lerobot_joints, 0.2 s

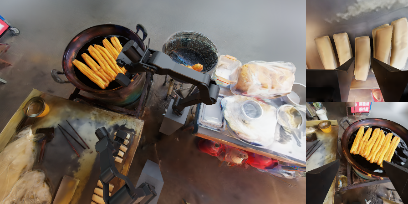R joints 1 70 74 -44 1 1, 353 -249 334, 77 -1 -63, -1 -100 0, 86. L joints -27 108 58 -42 0 -27, 265 112 24, -2 1 -100, -1 -100 -1, 33. Camera 63 31 875, 14 -31 -94, -92 -40 0
{"right_j1.pos": 0.7, "right_j2.pos": 69.6, "right_j3.pos": 74.3, "right_j4.pos": -44.0, "right_j5.pos": 0.7, "right_j6.pos": 0.7, "right_grip.pos": 100, "left_j1.pos": -27.4, "left_j2.pos": 107.7, "left_j3.pos": 58.0, "left_j4.pos": -41.8, "left_j5.pos": 0.2, "left_j6.pos": -26.9, "left_grip.pos": 38}

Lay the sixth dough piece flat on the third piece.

{"right_j1.pos": 0.7, "right_j2.pos": 69.6, "right_j3.pos": 74.3, "right_j4.pos": -44.0, "right_j5.pos": 0.7, "right_j6.pos": 0.7, "right_grip.pos": 100, "left_j1.pos": -27.4, "left_j2.pos": 107.4, "left_j3.pos": 57.8, "left_j4.pos": -41.9, "left_j5.pos": 0.2, "left_j6.pos": -27.0, "left_grip.pos": 38}
